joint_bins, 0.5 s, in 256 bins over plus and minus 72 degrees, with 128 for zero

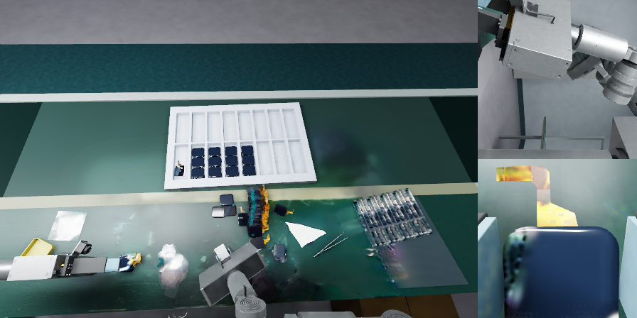R joints 140 -106 -1 71 32 -76 -118, 362 8 64, 32 18 -93, 50 -87 0, 37. L joints -101 -69 94 -73 -111 92 7, 351 274 190, 1 -100 -1, 0 -1 100, 59. Camera 342 -12 770, 43 -4 -90, -3 -100 3

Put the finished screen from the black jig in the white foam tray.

125 156 132 154 104 123 144 108 128 128 128 128 128 128 128 186
